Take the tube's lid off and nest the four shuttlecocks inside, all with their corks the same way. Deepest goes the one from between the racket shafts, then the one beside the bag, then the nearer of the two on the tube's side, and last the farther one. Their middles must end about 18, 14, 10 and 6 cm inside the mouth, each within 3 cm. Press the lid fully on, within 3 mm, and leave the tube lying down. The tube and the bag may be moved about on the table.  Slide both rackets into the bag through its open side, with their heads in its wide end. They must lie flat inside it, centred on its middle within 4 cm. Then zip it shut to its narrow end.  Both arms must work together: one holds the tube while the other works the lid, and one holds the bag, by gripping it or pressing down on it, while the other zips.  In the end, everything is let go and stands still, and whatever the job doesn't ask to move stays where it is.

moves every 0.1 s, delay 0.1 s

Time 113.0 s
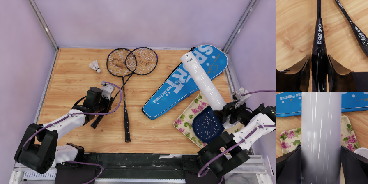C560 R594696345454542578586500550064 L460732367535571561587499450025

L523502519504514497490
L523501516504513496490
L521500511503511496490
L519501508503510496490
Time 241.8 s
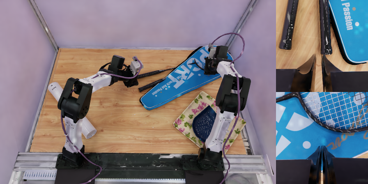C560 R603734423501580560600501497000 L500725402577558528542489410011

R466461497513490499500 L496504516487494494500
R465461499514490499500 L495513514485494494509
R465461500515490499500 L495516513483493494509
R460461495516489499500 L497513516483493493507
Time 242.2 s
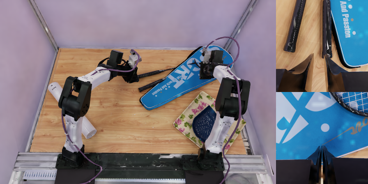C560 R594734414495581559600502505000 L501722406579555526545476414023

R464461500515490500500 L496511514486494494500
R464460501516490500500 L496509515486494494509
R465460502516490500500 L496509515485493494509
R460461496516489500500 L497510518483493493506
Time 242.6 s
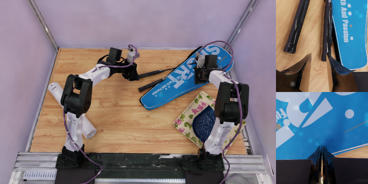C560 R585734407491581558599502513000 L501721409581553525548465420029

R464461501516490500500 L496511515486494494500
R464461502516491501500 L495512515485494494508
R465461502517491501500 L495512514484493494509
R461461497517490501500 L497510518483493493507
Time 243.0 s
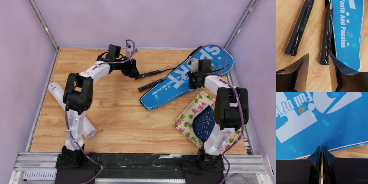C560 R574734399485581556597502522000 L501720413583551523550451428040

R465461502517492502500 L496512515486494494500
R464461503517492502500 L495512515485494494509
R464460504517492503500 L495513514484493494509
R459461499517492503500 L496510518484493493506
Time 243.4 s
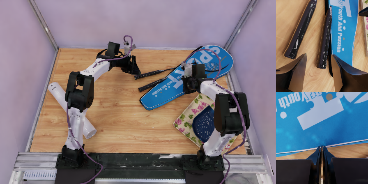C560 R565734391480581555595502531000 L501719417585549522550440438049

R465460503517493503500 L495511516486494494500
R464460504518494504500 L495512515486494494509
R465452511521495505500 L494512515485493493509
R459446512524494505500 L495511518483493493507
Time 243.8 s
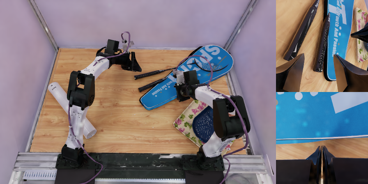C560 R557738380476585547592504539000 L501718420586546522550432446054

R464443520526495506500 L495512516486494494500
R465448519525496506500 L494511519484493493509
R467455516524497507500 L494512518481492492509
R469457517524498507500 L495512519483492492506
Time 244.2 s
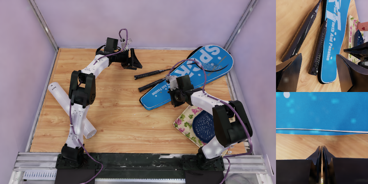C560 R548738371473586544588504547000 L502716425588543521548422460067

R472461520525499508500 L495514520480491491508
R479463527527502509500 L495515521478490490508
R483459535527503510500 L498520523476490488513
R483454541527503510500 L499526521475490488508
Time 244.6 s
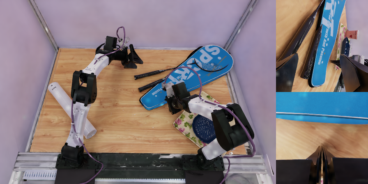C560 R545742364472587542586504550000 L502716429589539521544413476075

R482450545526503510500 L499526516481492490506
R482450544526502510500 L499526512485494492506
R482450544525502510500 L499521511490495494505
R483450543525502509500 L499520510493496495500
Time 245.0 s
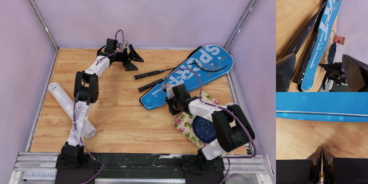C560 R545742364472586544587503549000 L503720431591536520538407498084

R483452542524502509500 L499523509494497496500
R485458538521501508500 L499526508495498496500
R487467532517501507500 L499527507495498496500
R490477526513500505500 L499527507495498496500
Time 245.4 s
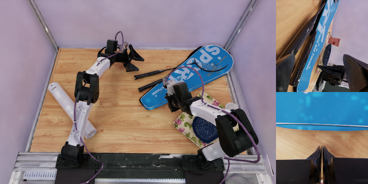C560 R543735369469578554587501548000 L504722432592534520534406505086

R493485518509500504500 L499524507496498497500
R496491511506500502500 L498522506498498498500
R497495506503500501500 L497521505
R499498503 L497519504
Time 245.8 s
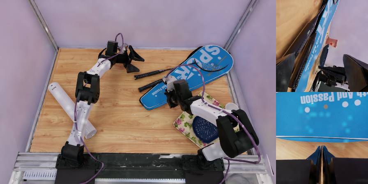C560 R541731374467572560588500548000 L505724433592533521531406509086

L497520503
L496521503
R500502498 L496522502
R501502498 L496520500
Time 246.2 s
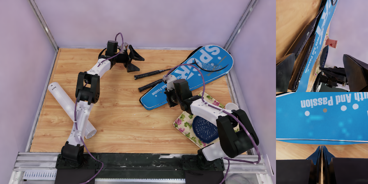C560 R541730375466571562588500548000 L505724434592531522531405507086

R501502498 L496514500
R501502498 L496504501
R501502498 L497496503
R501502498 L498494502
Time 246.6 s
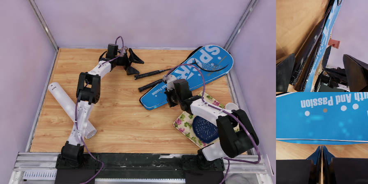C560 R541730375466571562588500548000 L504730434592533521531406511086

R500502498 L500495501
R501502498 L501495500
R501502498 L502495500
R501502498 L502495500
R500502498 L502495500
L502495500
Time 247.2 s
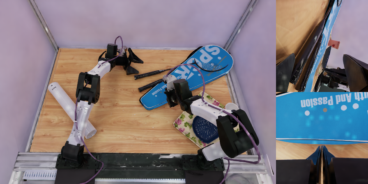C560 R541730375467572561588500548000 L504730434592533521531406510086

L501495500
L501496500
L501495500
R500509500 L501496500
R501518500 L501496500
R501527499 L506496488501506500500
R502536498 L511496475501512500500
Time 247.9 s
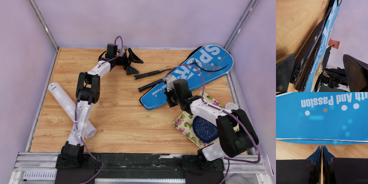C560 R541731375466571561588500548000 L504730434592533521531406510086

R502530497 L515496464500516500500
R501518499 L517495458499518500500
R500506502 L521493453499520500500
R500504502 L521490451500520499500
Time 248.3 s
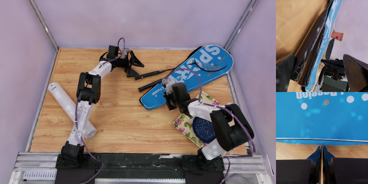C560 R541738374467573560588500548000 L506732427594533510533406506086

R501506499 L520487454500519499500
R501507498 L518484457501518498500
R502507497 L515483461501516499500
R502506498 L514482463500514499500
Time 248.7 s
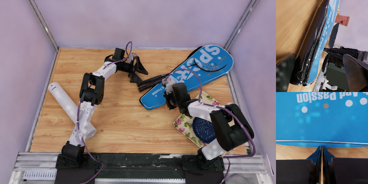C560 R541738375466571561588500548000 L511733415594533494534406501086

R501504499 L514482464500513498500
L516482462498512498500
R500499502 L517482461498512498500
R500498502 L518483460497512498500
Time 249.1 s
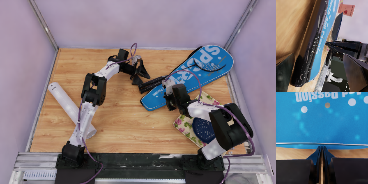C560 R541740374467573560588500548000 L515732408593534486534406495086

R500498501 L517486460496512498500
R499497502 L516488461494511498500
R499497503 L518487458493511499500
R498496503 L521486455492511499500
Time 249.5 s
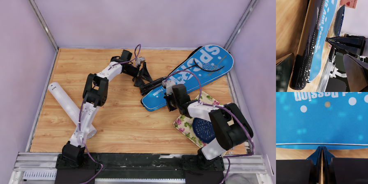C560 R542741373468573560588499548000 L517733403592535481533406487087

R498496503 L519484459491510499500
R497495504 L519483460490510499500
R497494505503499502500 L520483459489510499500
R497494505503499502500 L522483458489510499500
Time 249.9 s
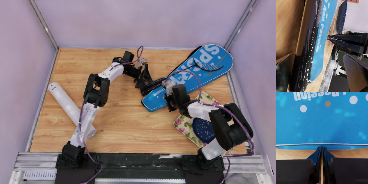C560 R542741373468574559588499548000 L519733400591535478532407484087

R496494505503499502500 L521483459488509499500
R496494505503499502500 L522483458487509499500
R496495505503499502500 L521483458487509500500
R496494505503499502500 L521483457487510500500
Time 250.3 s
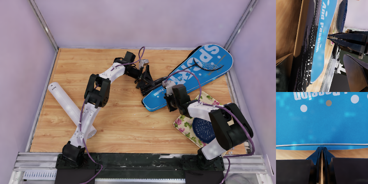C560 R542741373469574559588499548000 L520733398590536477532407482087

R496494505503499502500 L523483455487510500500
R496495504502499502500 L522483457487510500500
R496495504 L519483462487508500500
R496495504 L518483463487508500500
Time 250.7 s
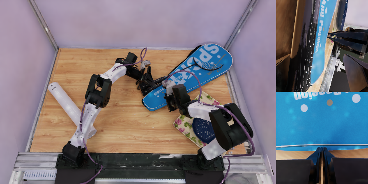C560 R542741373468574560588499548000 L522733396590536474531407481087

R496495504502499502500 L518483463487507500500
R496495504502499502500 L518483463487507500500
R496495504502499502500 L518483463487507500500
R496495504502499502500 L518483464487507500500
R496495504502499502500 L518483463487507500500
R496495504 L518483464487507500500
R496495504502499502500 L518483464487507500500
R496495504502499502500 L518483464487507500500
R496495504502499502500 L518483464487507500500
R496495504502499502500 L518483464487507500500
R495495504502499502500 L518483464487507500500
R500500500500500500500 L500500500500500500500
hold
L501500498
L502499496
L502499496
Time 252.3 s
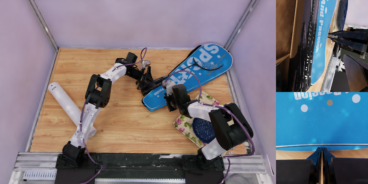C560 R542741373468573560588499548000 L521733396590536474531407480087

L502499496
L495499498
L488498500
L481498502
L475497504
R502501499 L475496506495498500500
R503503497 L473497509493496499500
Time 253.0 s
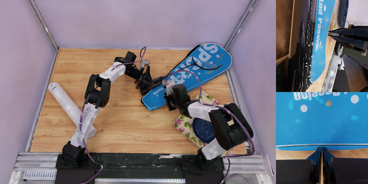C560 R541740375466571562588500548000 L518731396589537474531408477087

R504505494497501498500 L477497511490494497500
R504506494496501498500 L481495512488492495500
R504505494496501498500 L486495508489494495500
R504505494496501498500 L489494507489493494500
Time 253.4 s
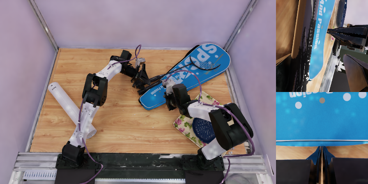C560 R541740375466571562588500548000 L514732399591535476532407483087

R503505494497500498500 L490486510492493493500
R502503496 L491485511492493493500
R502502498 L490482514494492494500
R502501499 L490481515495492494500
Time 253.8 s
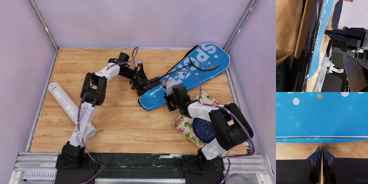C560 R542741373467573560588500548000 L513733401593530479529405495087

L489481514495492494500
L490482513496494494500
L491483511498496495500
L492484508499497496500
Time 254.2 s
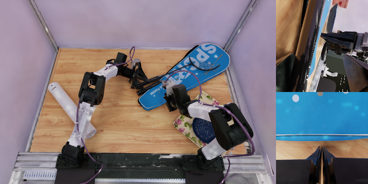C560 R542741373467574559588500548000 L512731403595527483527404500087

L492485505500498496500
L493486504500499496500
L493486503500499497500
L493486503
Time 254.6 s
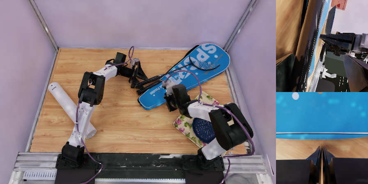C560 R542741373468574559588500548000 L511731404595526484526403501087

L494488502
L497491501
L499496499
L500501498
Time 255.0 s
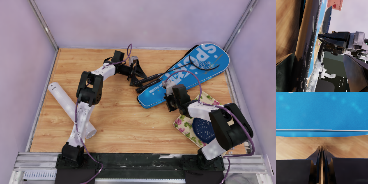C560 R542741373468574559588500548000 L510727405596524485524403500087

L501504498
L501504499
L501503499
L501503499
L501503499
L501503499
L501503499
L500503499
R498497502 L501504499505498502500
R497495503 L501506498511497503500
R495495506501500501500 L501506498516495504500
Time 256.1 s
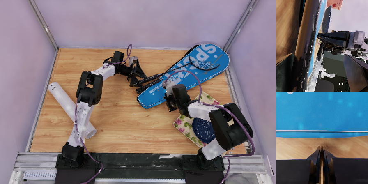C560 R542741373468574559588500548000 L509729403596524485524403502087

R493495509 L503501504523493505500
R491495512502499502500 L504497509528492506500
R489496514 L505496512530492506500
R491500510 L506499512531492506500
